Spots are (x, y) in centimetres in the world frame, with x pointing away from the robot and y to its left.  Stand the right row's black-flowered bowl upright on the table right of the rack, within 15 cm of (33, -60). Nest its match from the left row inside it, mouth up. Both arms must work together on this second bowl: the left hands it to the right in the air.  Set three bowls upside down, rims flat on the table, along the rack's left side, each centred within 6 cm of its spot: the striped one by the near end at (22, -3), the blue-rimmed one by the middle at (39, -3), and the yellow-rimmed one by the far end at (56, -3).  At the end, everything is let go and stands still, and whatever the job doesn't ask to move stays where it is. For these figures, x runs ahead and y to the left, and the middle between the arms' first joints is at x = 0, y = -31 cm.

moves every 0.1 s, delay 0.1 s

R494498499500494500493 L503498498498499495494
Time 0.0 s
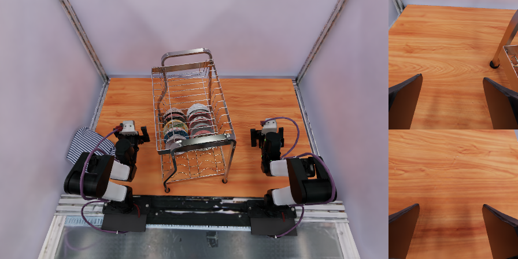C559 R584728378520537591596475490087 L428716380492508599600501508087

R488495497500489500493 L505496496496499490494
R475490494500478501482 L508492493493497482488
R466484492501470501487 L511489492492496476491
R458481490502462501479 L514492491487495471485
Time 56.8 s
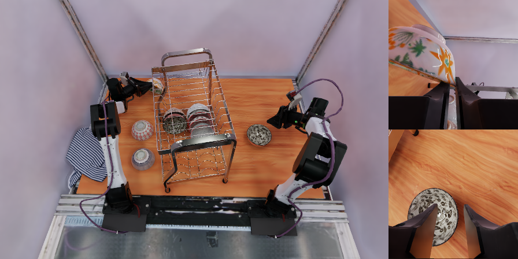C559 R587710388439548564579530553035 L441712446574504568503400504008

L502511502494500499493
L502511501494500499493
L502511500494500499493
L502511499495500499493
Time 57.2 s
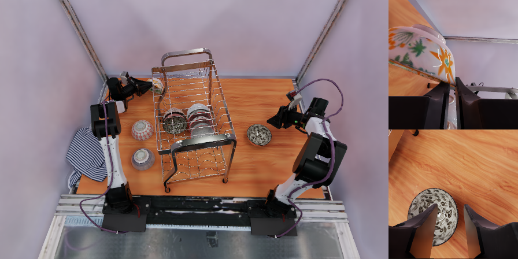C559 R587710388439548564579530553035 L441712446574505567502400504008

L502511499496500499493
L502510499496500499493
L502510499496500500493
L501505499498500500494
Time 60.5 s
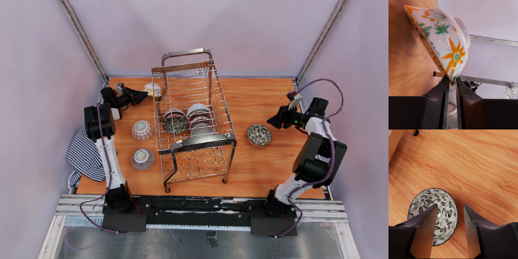C559 R587710388439548564579530553035 L434721435573510567500401514010

L503490501505501503509
L503489499504501503500
L501490495504501503500
L500488494504501503500
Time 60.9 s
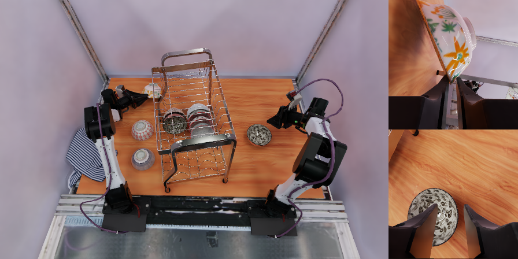C559 R587710388439548564579530553035 L434724434573512567501401517011

L499483496505501504500
L498473498505502507524
L498464499504502511525
L498463497503503514538
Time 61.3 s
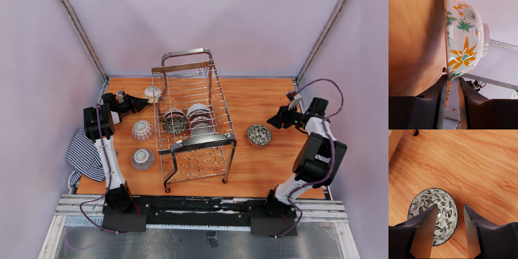C559 R587710388439548564579530553035 L433730430573519566503403525026

L496467495501504517521
L495476496501505518530
L495483499499505518518
L495484502499504517527
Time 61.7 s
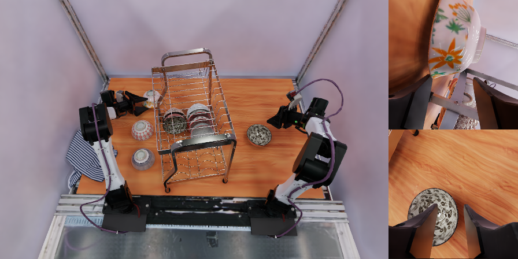C559 R587710388439548564579530553035 L433730426573533561515407532065

L495488502497503516516
L492484498499502512512
L488482493500501508500
L487476489503501506500
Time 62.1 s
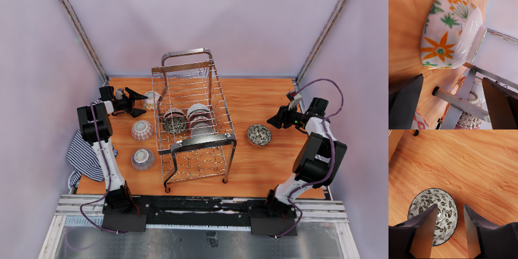C559 R587710388439548564579530553035 L431730424571543555526411537085

L486471489505500506500
L491458491506499505500
L498445495508499505500
L508432497509496504500
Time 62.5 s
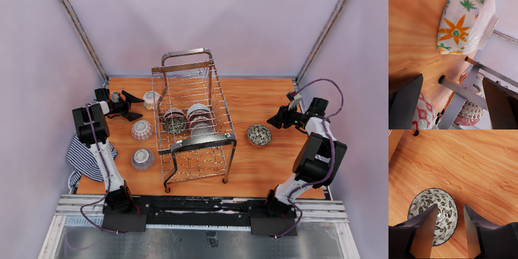C559 R587710388439548564579530553035 L428729418570548553526414544086

L515422496510493504500
L526422487508487502495
L537425483507483502495
L545435479506481501495
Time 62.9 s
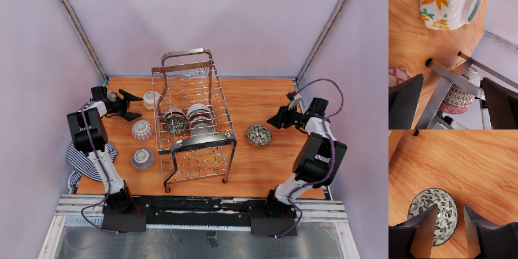C559 R587710388439548564579530553035 L431717410564552556524417550084

L545441481507480500500
L537448487508481500495
L529454492509481499495
L522458499510483499495
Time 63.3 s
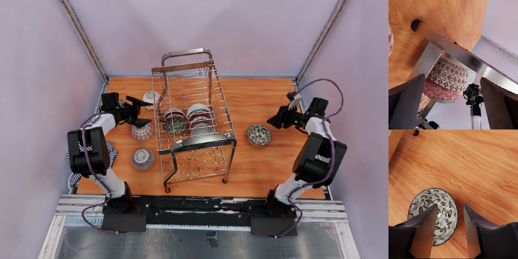C559 R587710388439548564579530553035 L446709397555557561517421558078

L519461501510484499495
L517461503511487499495
L515461505512488499495
L514461505513490498495
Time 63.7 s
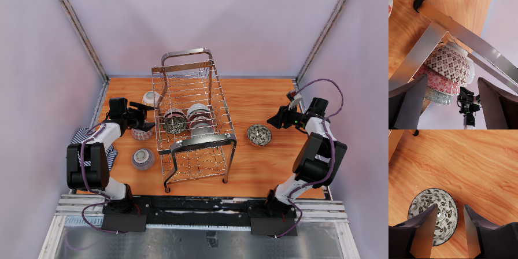C559 R587710388439548564579530553035 L452708391547560565511423563072

L514462505513490498495
L518463502513490497495
L522462499513489497500
L531463495512485496500
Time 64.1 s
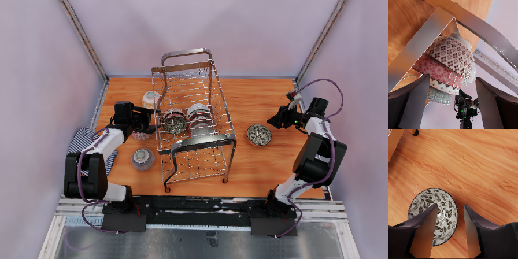C559 R587710388439548564579530553035 L457708386542562567507425565066

L538464494512480494500
L539469499512478493500
L534472507512476492500
L520471518513476492500
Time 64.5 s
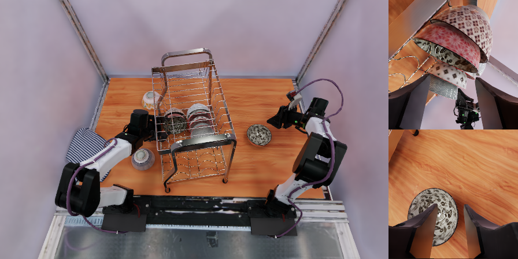C559 R587710388439548564579530553035 L470709378534564569503426567065

L513469523514479491500
L506469523513484492500
L504468521513488492500
L504466518513492492500
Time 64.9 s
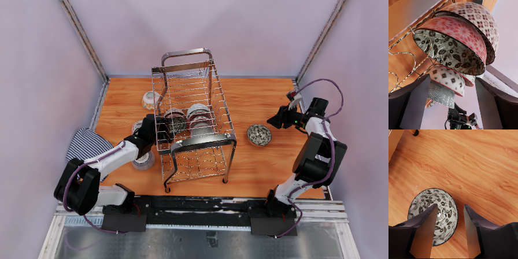C559 R587710388439548564579530553035 L473710379523563574493425566065

L507465516513495492500
L508466515512497492500
L509467514512498493500
L509469513511498493500
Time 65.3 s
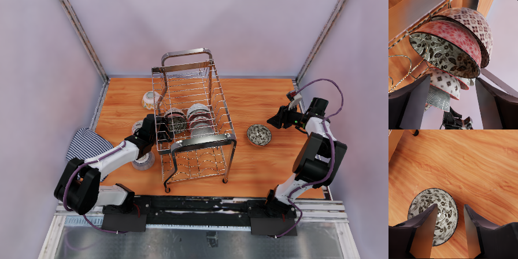C559 R587710388439548564579530553035 L473709380521561576489424564065

L508472511510499494500
L506476509508499495500
L504480507506500497500
L502484505504500498500
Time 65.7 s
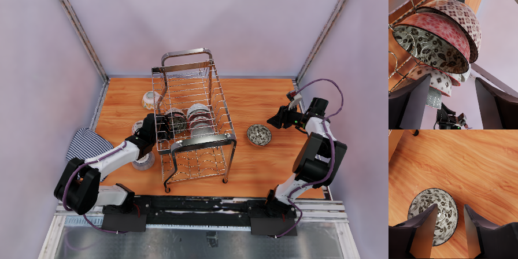C559 R587710388439548564579530553035 L474706382522556580485421559065

L502488503503501499500
L501493501
hold
L500502499
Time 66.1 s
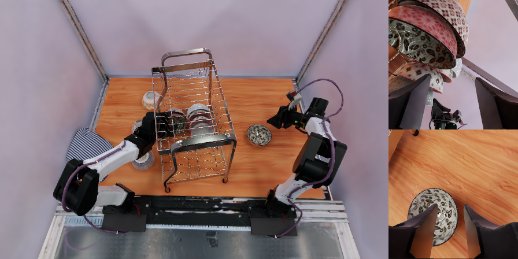C559 R587710388439548564579530553035 L475702383523552582484419556065

L500503499
L500503499
L500503499
L500503499
L500502499
L500502499
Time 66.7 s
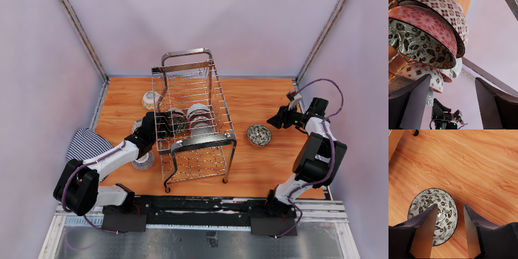C559 R587710388439548564579530553035 L475702383523552582484419556065

L500502499
L500502499
L500502499
L500502499
L499505508499500500466
L499509517500501500466
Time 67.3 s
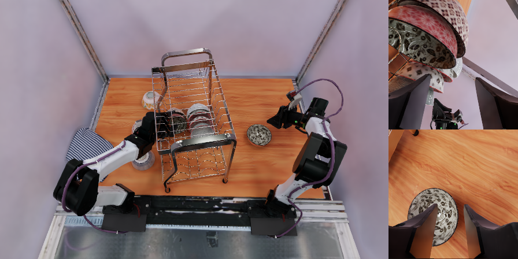C559 R587710388439548564579530553035 L475702383523552582485419556060

L499513522500501500476
L498515524
L501508516
L503498510503501498500
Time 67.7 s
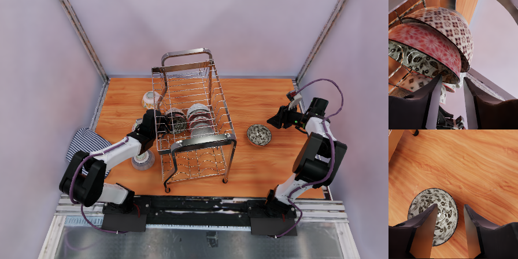C559 R587710388439548564579530553035 L474707388522555580486420559032

L504493506504501498500
L503494505503501498500
L502496505503500498500
L502497504
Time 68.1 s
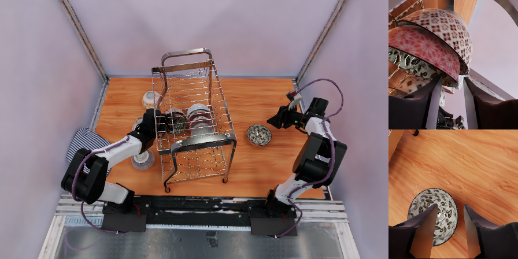C559 R587710388439548564579530553035 L474707389524554581486420558032

L501498504502500499469
L500501503501500500469
L500503501500500500480
L500502501499499499494
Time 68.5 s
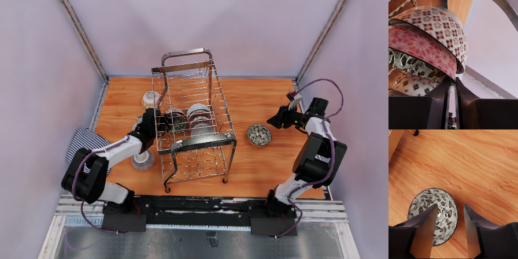C559 R587710388439548564579530553035 L475705390525552582486418556007

L500502501499499499494
L500502501499499499494
L500502501
L500502501
L500502501
L500502501
L500502501
L500502501
L500502501
L500502501
L500499498504498499494
L501496496509498500494
L501492493516498501494
L500488491523498502494
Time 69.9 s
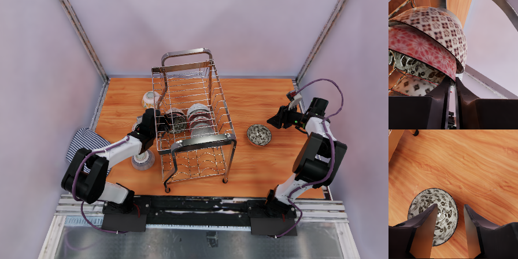C559 R587710388439548564579530553035 L475705390525550583488417554007

L500484489528498502494
L500479489532498503494
L501478488534499503494
L502476489535499503495
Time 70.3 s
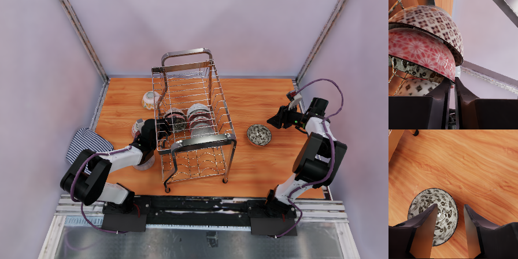C559 R587710388439548564579530553035 L474704386523531592491406534006

L503474490533499502495
L503471490531499501495
L502466490525500500495
L501461490520500498495
